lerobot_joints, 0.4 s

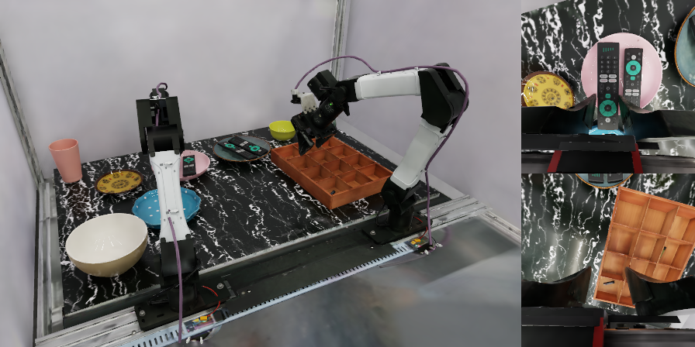R joints 18 75 57 -34 0 0, 308 -203 145, 59 19 -78, 32 -95 0, 69. L joints -12 133 114 -33 2 1, 561 180 79, 60 -17 -78, -25 -97 2, 44. Camera -633 421 705, 78 -37 -51, -44 -90 0
{"right_j1.pos": 18.2, "right_j2.pos": 74.8, "right_j3.pos": 56.6, "right_j4.pos": -33.8, "right_j5.pos": -0.1, "right_j6.pos": -0.1, "right_grip.pos": 82, "left_j1.pos": -12.1, "left_j2.pos": 133.1, "left_j3.pos": 114.0, "left_j4.pos": -32.8, "left_j5.pos": 2.3, "left_j6.pos": 1.2, "left_grip.pos": 52}

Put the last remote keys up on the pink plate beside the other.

{"right_j1.pos": 18.2, "right_j2.pos": 74.8, "right_j3.pos": 56.6, "right_j4.pos": -33.8, "right_j5.pos": -0.1, "right_j6.pos": -0.1, "right_grip.pos": 83, "left_j1.pos": -12.4, "left_j2.pos": 133.2, "left_j3.pos": 113.2, "left_j4.pos": -32.8, "left_j5.pos": 2.3, "left_j6.pos": 1.9, "left_grip.pos": 35}
